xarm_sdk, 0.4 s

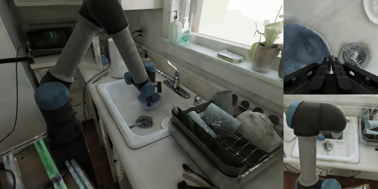R 527 146 -93, 4 7 -100, -50 -86 -8, 5. Camera 82 -623 555, 38 75 -54, 89 -46 -1
arm.set_servo_cartesian([527.3, 146.0, -93.1, -175.4, -0.2, -29.9])
arm.set_gripper_position(49)

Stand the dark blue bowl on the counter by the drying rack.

arm.set_servo_cartesian([526.1, 112.6, -66.3, -175.5, 0.2, -30.3])
arm.set_gripper_position(0)
